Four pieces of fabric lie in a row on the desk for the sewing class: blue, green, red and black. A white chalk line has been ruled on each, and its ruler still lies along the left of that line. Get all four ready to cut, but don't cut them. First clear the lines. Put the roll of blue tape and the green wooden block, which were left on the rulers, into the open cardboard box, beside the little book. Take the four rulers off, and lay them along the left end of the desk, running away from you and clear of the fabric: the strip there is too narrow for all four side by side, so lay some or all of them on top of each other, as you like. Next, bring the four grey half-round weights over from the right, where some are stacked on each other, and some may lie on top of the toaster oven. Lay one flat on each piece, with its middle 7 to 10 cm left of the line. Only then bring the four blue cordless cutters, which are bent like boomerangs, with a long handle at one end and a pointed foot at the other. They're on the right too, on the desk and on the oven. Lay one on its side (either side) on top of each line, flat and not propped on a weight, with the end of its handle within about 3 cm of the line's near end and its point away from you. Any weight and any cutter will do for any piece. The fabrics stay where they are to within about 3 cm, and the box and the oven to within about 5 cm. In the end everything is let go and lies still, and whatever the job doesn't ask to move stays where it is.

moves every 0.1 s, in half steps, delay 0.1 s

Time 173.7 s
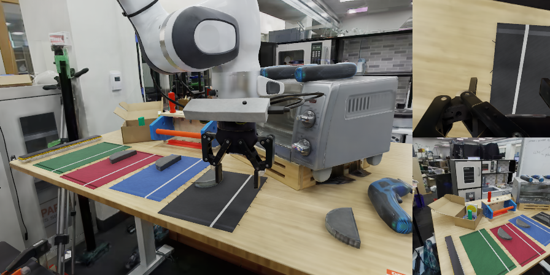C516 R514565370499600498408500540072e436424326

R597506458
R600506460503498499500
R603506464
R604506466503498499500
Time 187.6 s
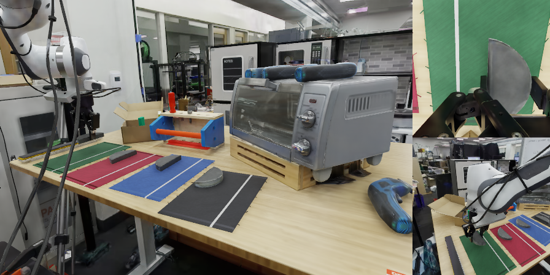C516 R385567488496600502414496551050e405458377

R490530528496506491490
R493526521496506491490
R499522515496506491490
R502518510496506491490
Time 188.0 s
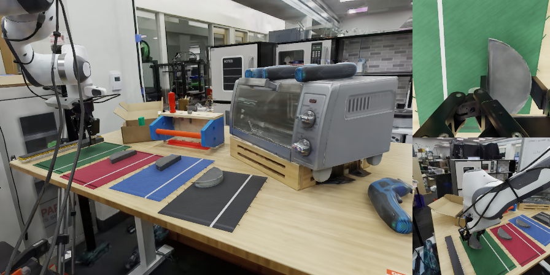C516 R383573491496600501415496552050e404464380

R503516506496506491490
R503510506497506492490
R503510506497506492490
R503510506497504492490
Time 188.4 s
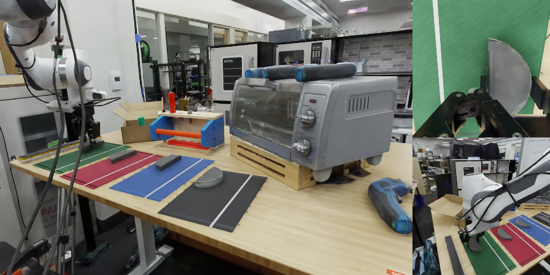C516 R383576491496600501415497552050e404466381

R503510506497504492490
R503510508498504490490
R503506508500504491490
R503502508500504491490
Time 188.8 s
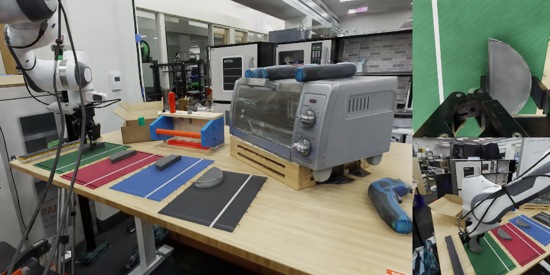C516 R383577491497600500415497552050e404467382

R503500508500504491490
R503498511500504491490
R503498511500506491490
R503500508499504493490
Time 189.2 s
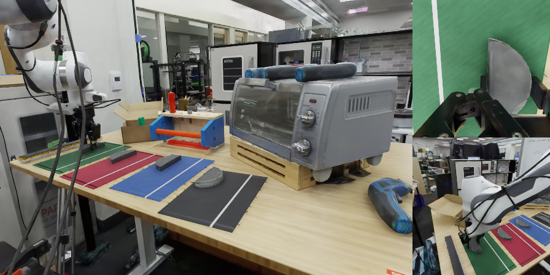C516 R383577492498600500415498553050e404467382

R503500504498504495490
R505500498
R505500498
R505498498
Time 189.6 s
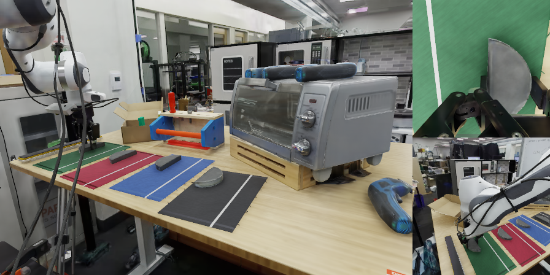C516 R382578492500600500416500554050e403468382

R504498497
hold
hold
hold
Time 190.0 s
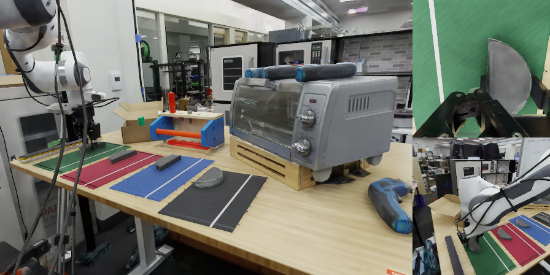C516 R383577493501600500416501554050e403469382

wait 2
R499500497499498502518
R499500497499498502518
R499500497499498502518
R497502496499498502511
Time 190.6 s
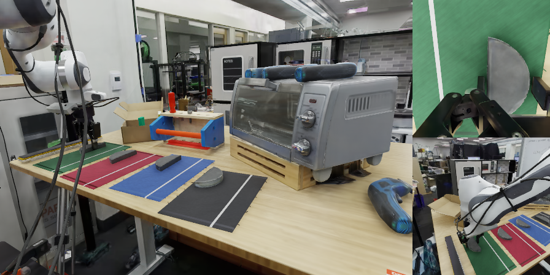C516 R383577493501600500416500554060e403469382

R499506493
R499506493
R499506493
R499506493
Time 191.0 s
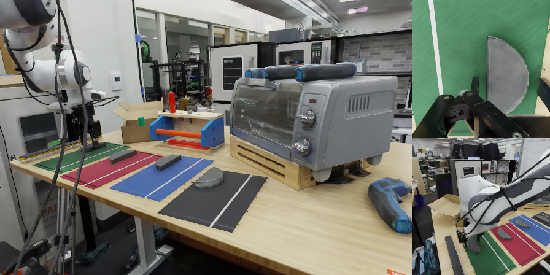C516 R383577493501600500416500554067e403469382

R498506495
R498506495
R499504497
hold
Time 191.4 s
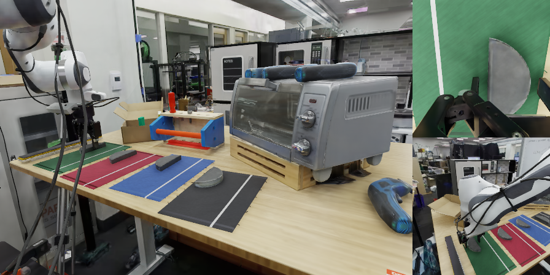C516 R383577492501600500416501554067e403469382

R500470500
R500442500
R516424486
R532416469
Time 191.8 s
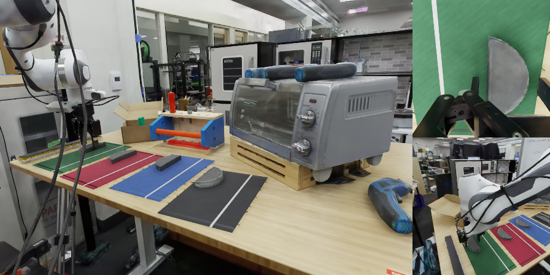C516 R383575493501600500415500553067e403467381

R552430448
R564446434497498501500
R571466424497498501495
R572476423499498502495
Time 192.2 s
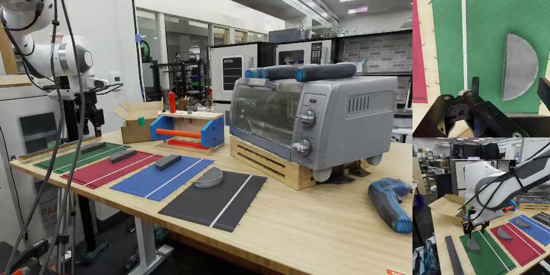C516 R390565488501600500415501553067e406458377

R571486424
R572488427
R572490427505498503500
R573490430506498501500
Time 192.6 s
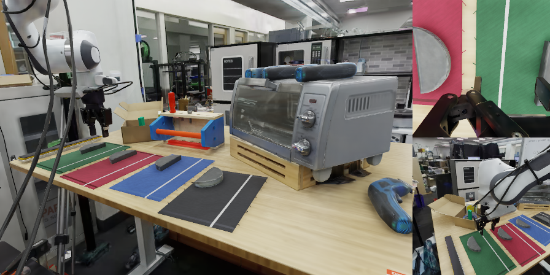C516 R401563478500600498414501552062e410449371

R575490431506498501500
R574490433
R574488433
R575488435506498501500
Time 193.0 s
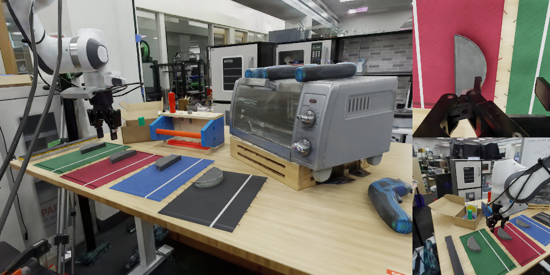C516 R412563468500600498414501550062e414442364

R574488437506498501500
R575488440506498501500
R575488440506498501500
R574488441507498499500
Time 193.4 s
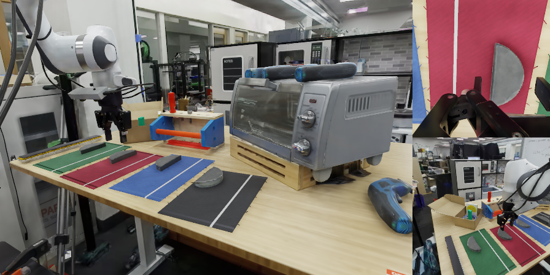C516 R422563459500600498413501549062e417437358

R575486442507498499500
R574486441507498499500
R574486444509498500500
R574486444509498500500
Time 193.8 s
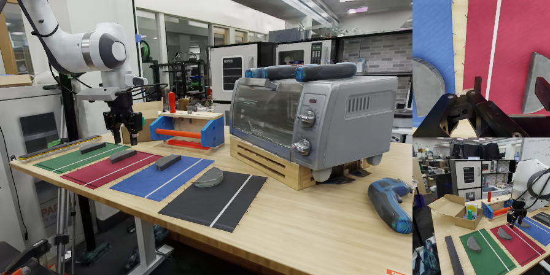C516 R434563448500600498412501547062e420432352

R574486444509498500500
R576484445510498498500
R575484447510498498500
R575484447510498498500
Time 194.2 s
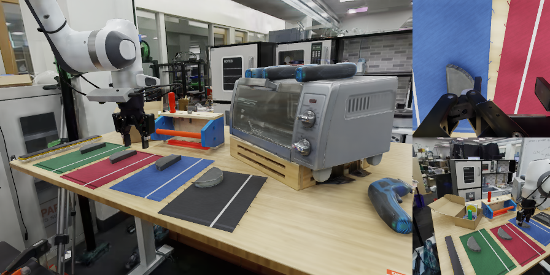C516 R445563439500600499411500546062e422429346

R574484449511498497500
R574484449513498498500
R574484449513498498500
R577484448513498498500
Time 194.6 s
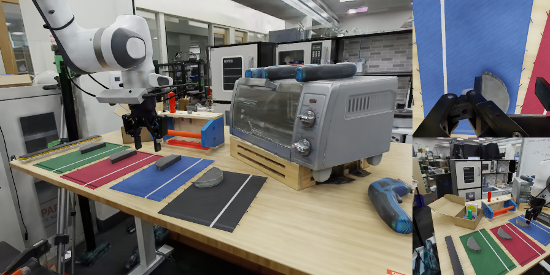C516 R456563429500600501410500544062e424426340

R579484449511498497500
R578484451511498497500
R580484451511498497500
R579484453512496495500
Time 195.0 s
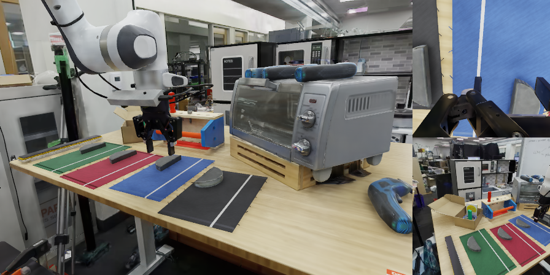C516 R467562420501600504409499542062e426425335

R581484452512496495500
R581484452512498495500
R583484453511498497500
R583484453511498497500
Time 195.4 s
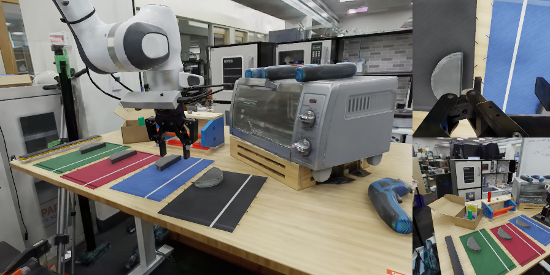C516 R478562411502600506408499540062e427424330

R584486456512498495500
R586486457512498495500
R587486455512498495500
R589486456510498494500
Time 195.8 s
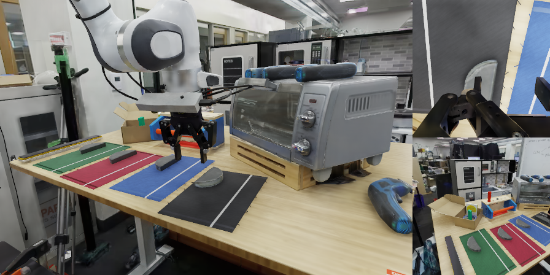C516 R489562402502600509408498539062e429423328

R591486455510498494500
R591486455510496494500
R593488456511496492500
R595488457511498492500
